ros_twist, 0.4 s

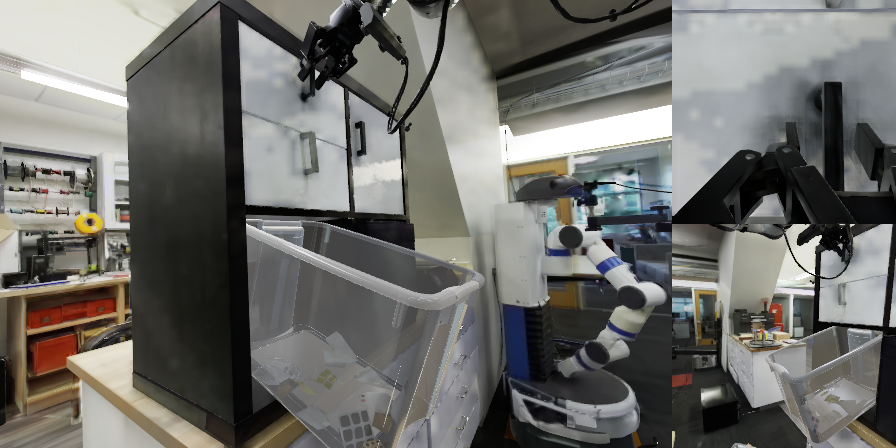R 776 19 679, 82 -2 -57, 4 100 2, 44. Camera 376 521 337, 57 -82 4, -82 -57 -5

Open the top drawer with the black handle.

twist: {linear: {x: 0.000, y: 0.001, z: 0.000}, angular: {x: 0.00, y: 0.01, z: 0.00}}
gripper: {position: 0.000}
